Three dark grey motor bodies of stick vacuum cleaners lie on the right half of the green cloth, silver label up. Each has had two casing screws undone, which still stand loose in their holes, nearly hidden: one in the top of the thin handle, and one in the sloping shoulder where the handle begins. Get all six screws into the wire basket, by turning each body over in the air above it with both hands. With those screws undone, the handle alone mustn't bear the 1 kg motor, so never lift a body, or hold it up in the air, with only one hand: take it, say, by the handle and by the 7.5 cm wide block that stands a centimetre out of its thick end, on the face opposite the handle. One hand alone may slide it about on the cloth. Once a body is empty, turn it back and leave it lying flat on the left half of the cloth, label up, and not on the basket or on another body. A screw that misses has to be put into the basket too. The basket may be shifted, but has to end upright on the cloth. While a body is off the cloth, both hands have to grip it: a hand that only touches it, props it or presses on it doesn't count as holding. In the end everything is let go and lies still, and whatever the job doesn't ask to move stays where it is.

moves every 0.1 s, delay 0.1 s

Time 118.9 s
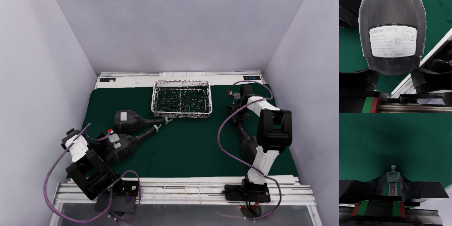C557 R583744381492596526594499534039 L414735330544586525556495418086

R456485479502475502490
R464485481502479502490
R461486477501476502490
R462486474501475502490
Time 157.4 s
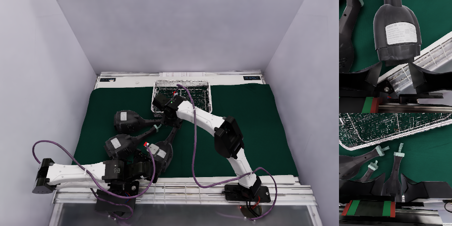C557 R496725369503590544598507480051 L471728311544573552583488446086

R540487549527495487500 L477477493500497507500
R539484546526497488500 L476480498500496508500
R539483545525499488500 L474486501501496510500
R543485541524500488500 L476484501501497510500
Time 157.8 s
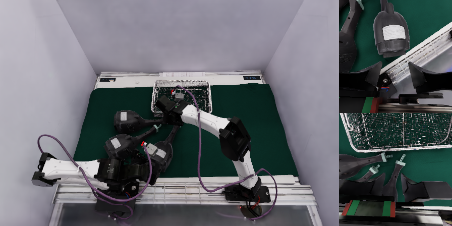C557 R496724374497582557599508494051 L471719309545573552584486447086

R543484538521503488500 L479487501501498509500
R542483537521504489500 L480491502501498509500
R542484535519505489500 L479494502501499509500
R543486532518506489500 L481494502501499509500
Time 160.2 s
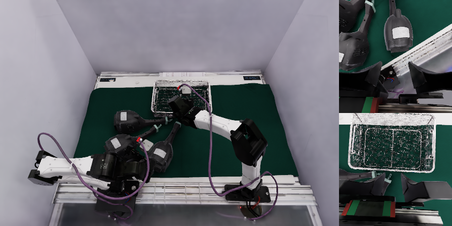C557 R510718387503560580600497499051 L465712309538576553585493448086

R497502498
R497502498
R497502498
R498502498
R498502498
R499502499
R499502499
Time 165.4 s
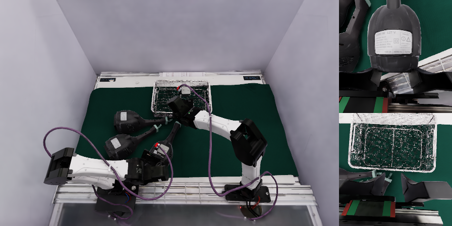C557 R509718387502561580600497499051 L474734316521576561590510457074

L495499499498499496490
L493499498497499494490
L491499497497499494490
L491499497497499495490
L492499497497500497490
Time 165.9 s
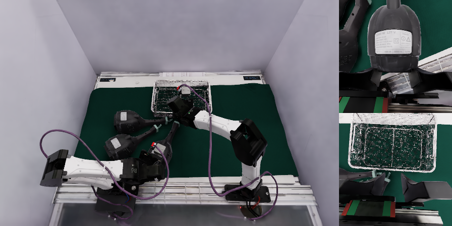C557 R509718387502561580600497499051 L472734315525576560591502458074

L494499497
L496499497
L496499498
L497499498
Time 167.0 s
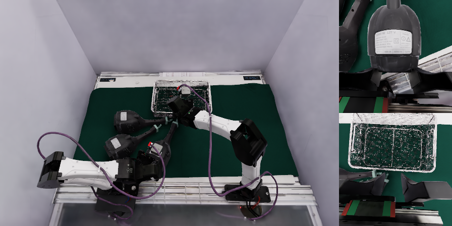C557 R509718387502561580600497499051 L471734315526577559591500459074

hold
L501499499500500500514
L501499499500500499514
L501499499500500499513
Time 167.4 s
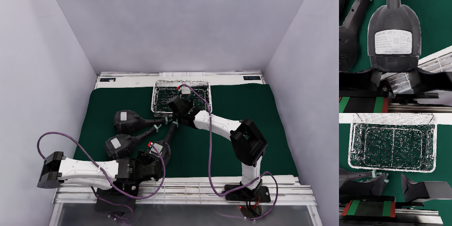C557 R509718387502561580600497499051 L470734315525577559591502459085

L504498500
L505498500
L505499500
L505499500
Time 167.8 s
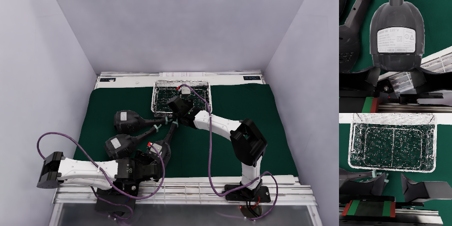C557 R509718387502561580600497499051 L470734315525577559591502459086

L503499496
L501499492
L497498487
L492497484
L489492485
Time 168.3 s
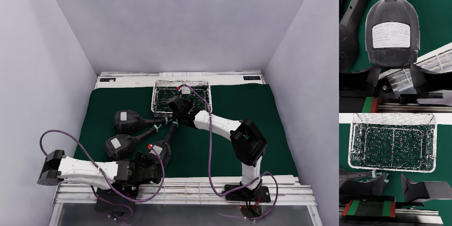C557 R509718387502561580600497499051 L470734310528577558590500456086

L488487486
L489480490500496501500
L488477492500496501500
L488475496500496502500
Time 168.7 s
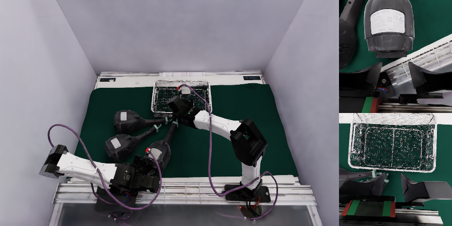C557 R509718387502561580600497499051 L470729306529576557590498457086

L488476498501497503500
L488480500501498504500
L489483501502499504500
L489491502502499504500
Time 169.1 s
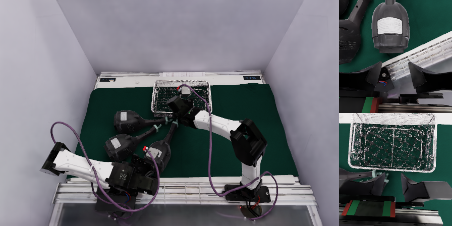C557 R509718387502561580600497499051 L470721305530576557591496459086

L490496502502499504500
L492499502501499504500
L494499502501500503500
L495498502
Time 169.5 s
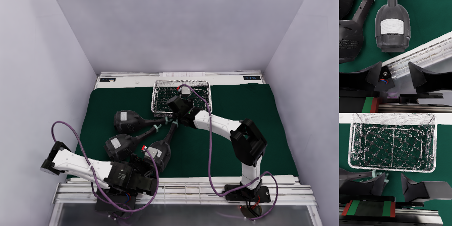C557 R509718387502561580600497499051 L468721305528576558591497459086

L496498501
L496499501
L497499501
hold
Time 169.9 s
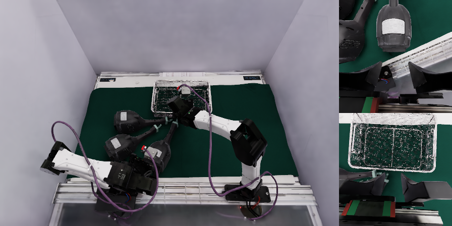C557 R509718387502561580600497499051 L467720305527577558591499459086

hold
hold
hold
hold
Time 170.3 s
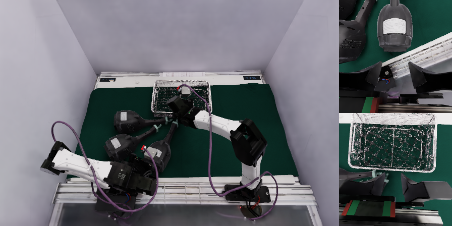C557 R509718387502561580600497499051 L467720305526577558591500459086

hold
hold
hold
hold
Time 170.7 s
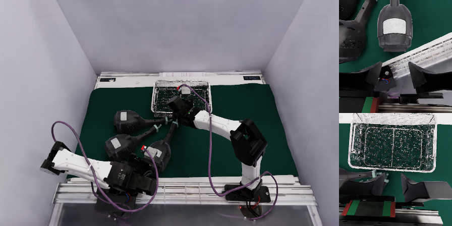C557 R509718387502561580600497499051 L467720306526577558591500459086

hold
hold
hold
hold
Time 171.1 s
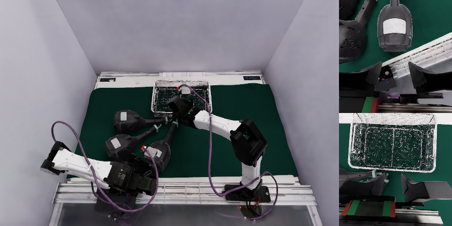C557 R509718387502561580600497499051 L467720306526577558591500459086

hold
hold
hold
hold
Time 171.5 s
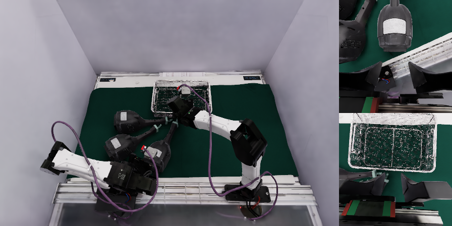C557 R509718387502561580600497499051 L467720306526577558591500459086

done
